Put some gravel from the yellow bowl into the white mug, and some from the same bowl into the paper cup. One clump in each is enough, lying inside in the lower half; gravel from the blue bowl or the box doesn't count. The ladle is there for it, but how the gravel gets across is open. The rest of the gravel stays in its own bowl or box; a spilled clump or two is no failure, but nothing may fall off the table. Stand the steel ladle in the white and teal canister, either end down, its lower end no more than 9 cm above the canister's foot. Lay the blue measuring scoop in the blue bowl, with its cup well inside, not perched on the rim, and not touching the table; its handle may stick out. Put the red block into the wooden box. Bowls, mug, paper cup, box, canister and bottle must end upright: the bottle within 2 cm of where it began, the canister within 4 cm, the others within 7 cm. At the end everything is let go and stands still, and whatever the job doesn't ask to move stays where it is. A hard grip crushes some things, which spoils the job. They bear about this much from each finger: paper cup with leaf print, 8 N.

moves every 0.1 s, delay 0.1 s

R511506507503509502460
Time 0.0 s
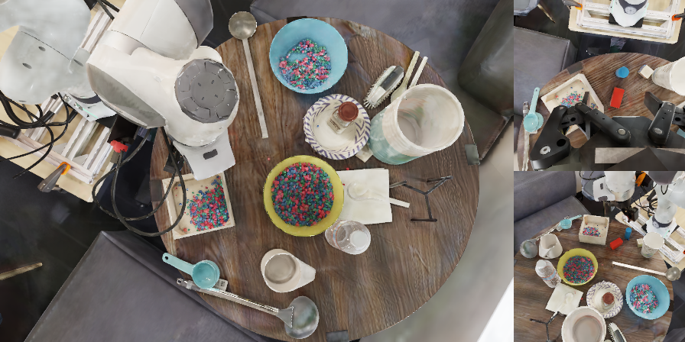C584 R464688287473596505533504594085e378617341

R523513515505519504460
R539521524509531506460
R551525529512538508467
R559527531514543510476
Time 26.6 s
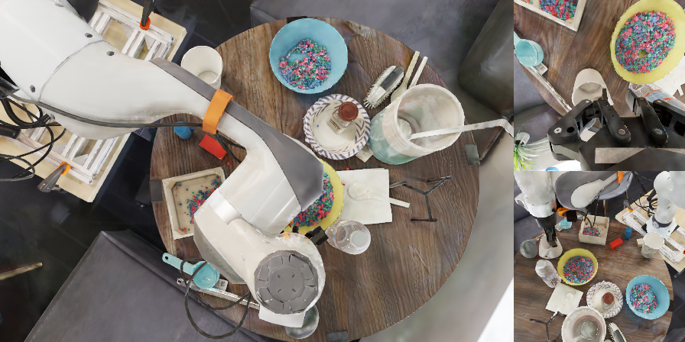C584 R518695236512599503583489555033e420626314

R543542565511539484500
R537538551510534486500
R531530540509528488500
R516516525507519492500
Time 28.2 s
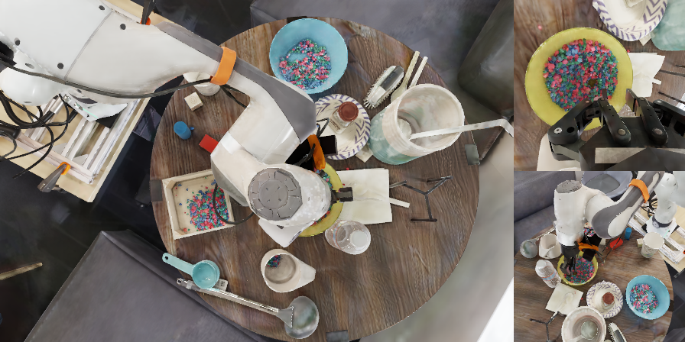C584 R536709259534594504594466508033e416622322

hold
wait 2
R500514499
R499528499500499500500
R499541499
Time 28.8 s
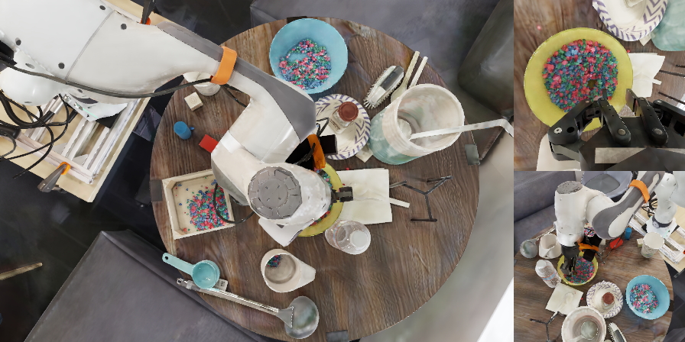C584 R536710259534594504594466508033e416622322

R501549499
R502541499
R504530499
R504518499
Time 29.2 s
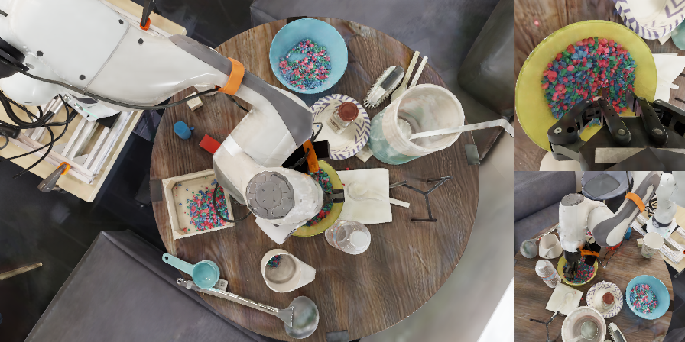C584 R534723259534594504594466507033e419624321

R505511500500497500500
R504508500500497499500
R504509501
R503510500
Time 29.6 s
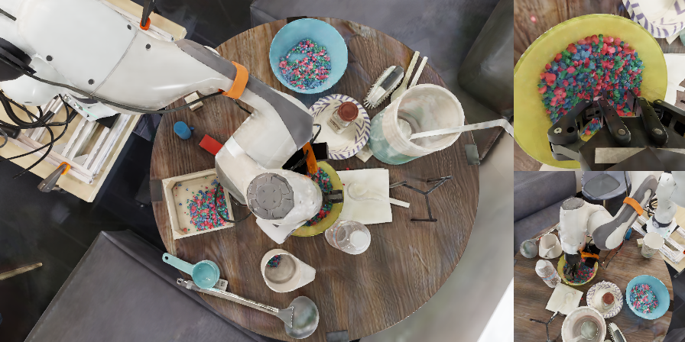C584 R535726259534594504594466507033e420624320

R503511501
R503509500
R503507500
R503505500
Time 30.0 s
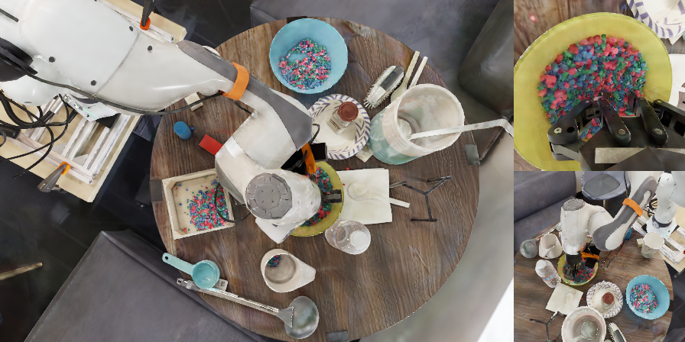C584 R534727259534594504594466507033e420624320

R503505500
R503505500
R503505500
R503505499
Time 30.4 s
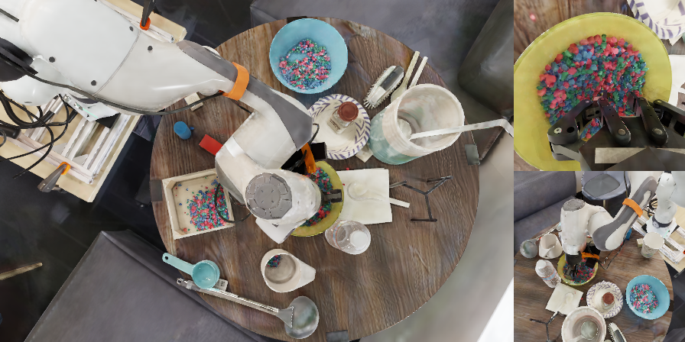C584 R535727259534594504593465508033e420624320

R502505499
R502505499
R502505499
R502505499
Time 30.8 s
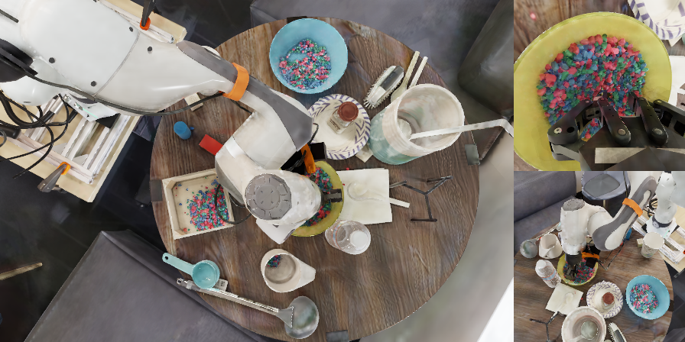C584 R535727259535594504593465509033e420624320

R502505499
R502505499
R502505499500500501468
R502506499500500501468
R502506499500500501470
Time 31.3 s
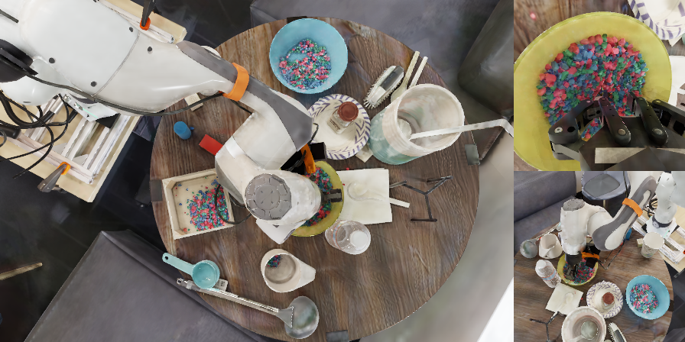C584 R535727259535594504593465509026e420625320

R501505499500500501479
R501505499500500501479
R501505499500500501479
R501490499
R501475499
R492452509499496503490
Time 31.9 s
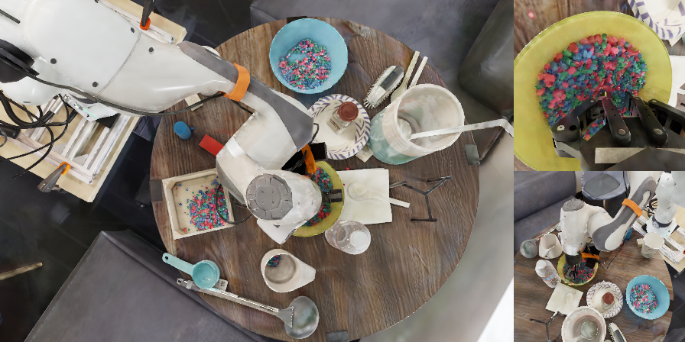C584 R535727259535594504593465510022e420624320

R482431518498492504490
R463427536497485507490
R445432552496480509490
R432442563494476510490
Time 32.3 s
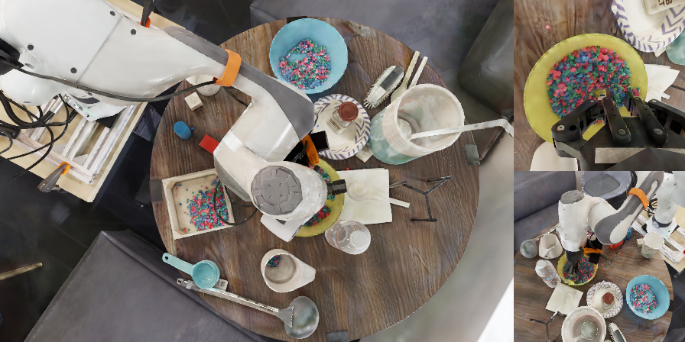C584 R534717262531595506593468518022e417623322

R425452568493473510490
R420460569493473510490
R418464568493473510490
R417468567493475510490
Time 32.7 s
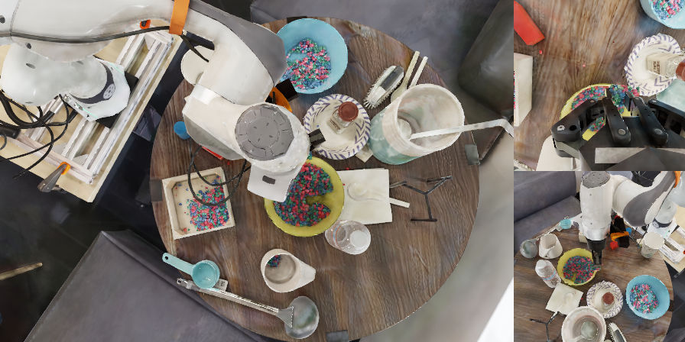C584 R520704281520598508588479543022e401617330

R416471566493476509490
R416476565493478508490
R416480564493480507490
R417486563493482505490
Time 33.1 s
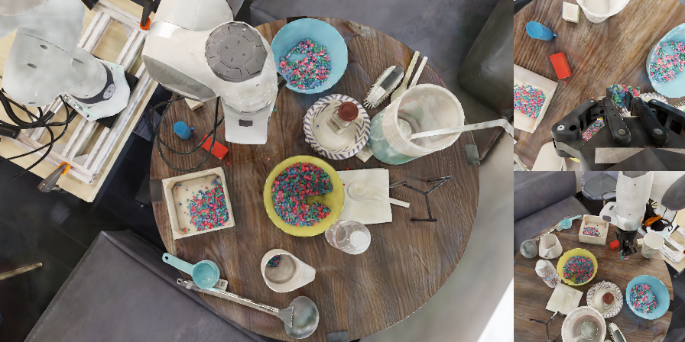C584 R498696305506600507573491568022e381617338

R417491561493484504490
R426496550494488503490
R435498539494492502490
R454498521496496500490
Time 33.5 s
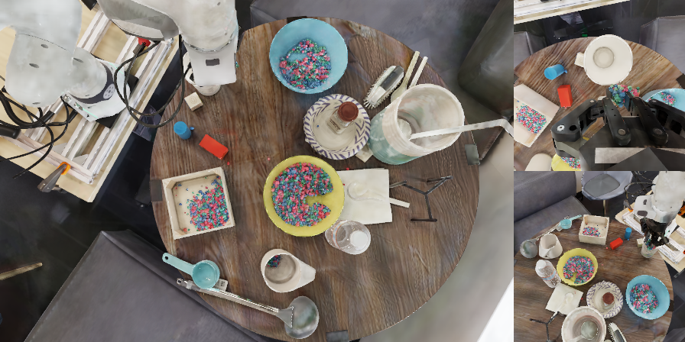C584 R480694325499600504560497580022e363621344

R469498508497499499490
R480497500
R485496497
R487495497
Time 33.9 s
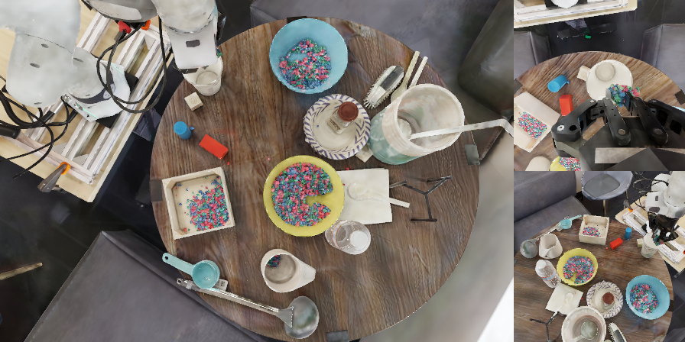C584 R473695329499600502557499582022e354624346

R488495497
R489495497
R491495497
R494497498
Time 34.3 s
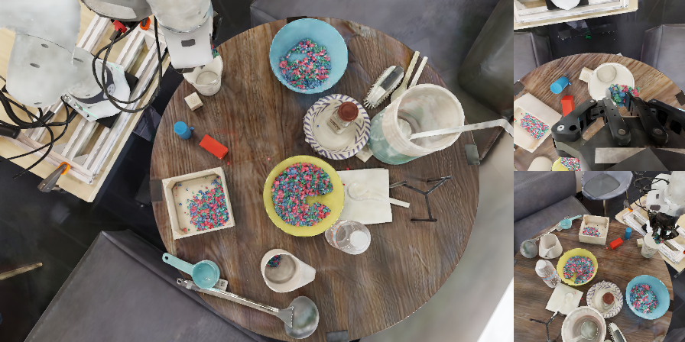C584 R472695329499600502557499582022e353625346

R497499499
hold
hold
R502501500
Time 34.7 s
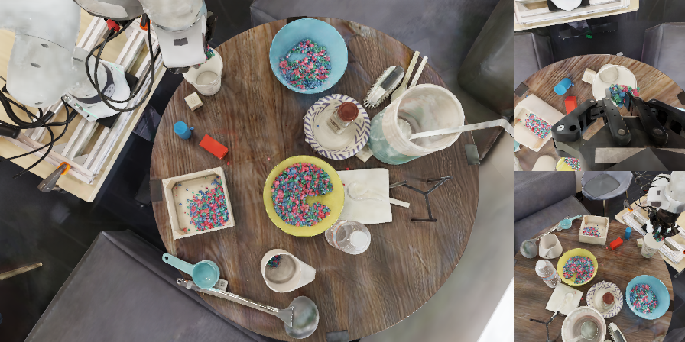C584 R470694328500600501558499581022e351626346

R502501500
R502500500
R502500500
R502500500
R502500500
R502500500
R502499500
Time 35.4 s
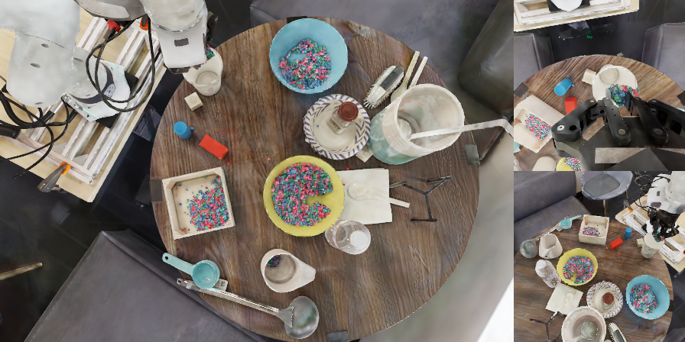C584 R470694328499600501558500581022e351626346

R502499500
R502498500
R502498500
R502498500
hold
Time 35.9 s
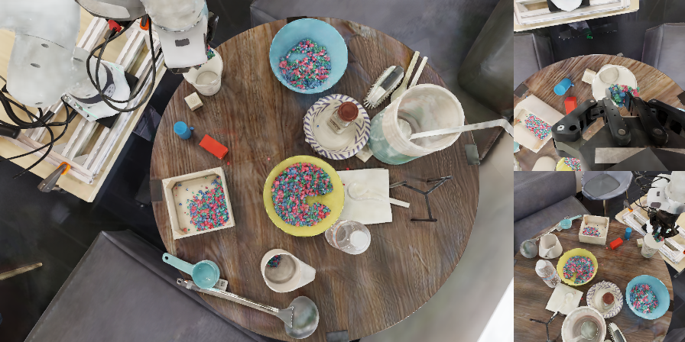C584 R470694328499600501558500581022e351626346

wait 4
R501511500
R502522499
R502533499
R502540500
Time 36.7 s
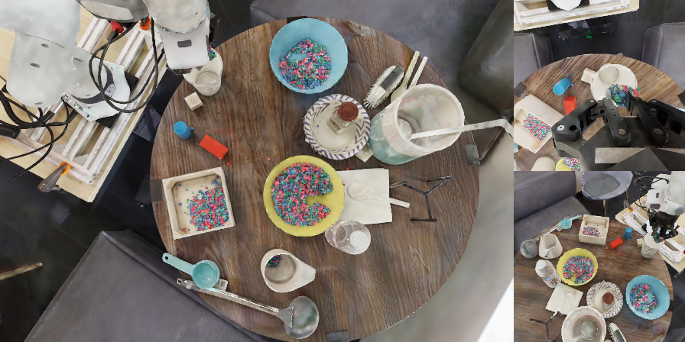C584 R471696328499600501558500581022e352626346

R500541500
R499538501
R498527501
R498516501
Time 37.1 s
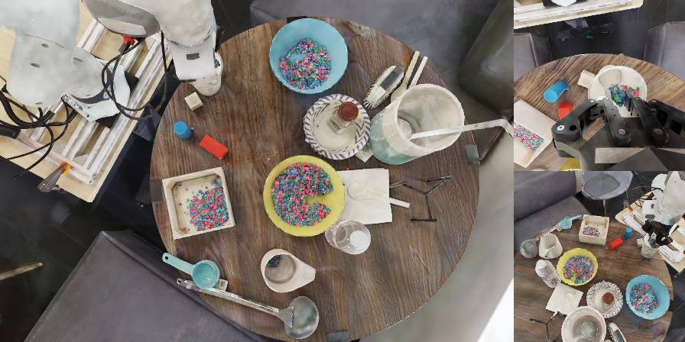C584 R471707328498600501558500581022e354625345

R499508501
R499504501
R499503501
R498503501
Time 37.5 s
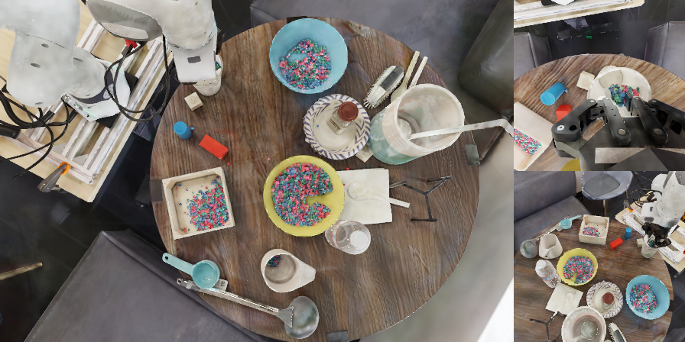C584 R472709328498600501558500581022e354624345

R498502501
R498501501
R498500501
hold
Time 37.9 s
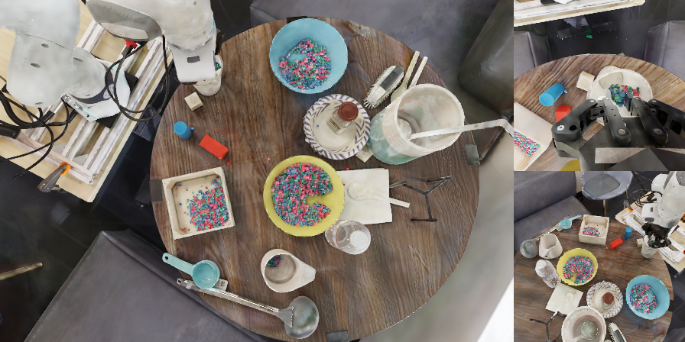C584 R471710328499600500558500581022e354625345

hold
hold
hold
hold
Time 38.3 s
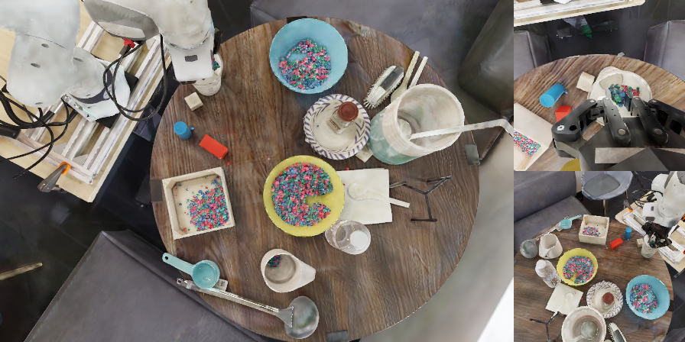C584 R471710328500600500558500581022e353625345

hold
hold
R501500499500500501514
R501500499500500501511
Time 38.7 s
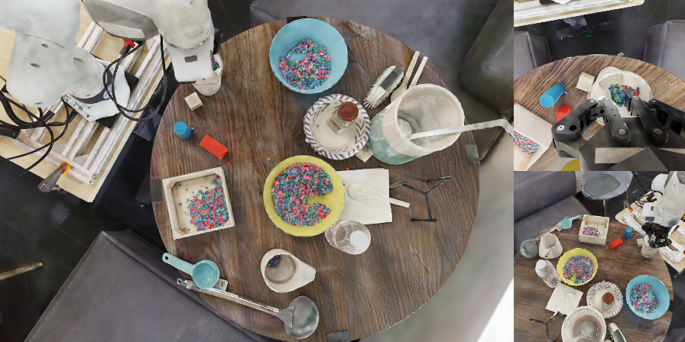C584 R471710328500600501558500581022e353625346

R501488500500500501511
R501477500500500501505
R501457493
R500441486
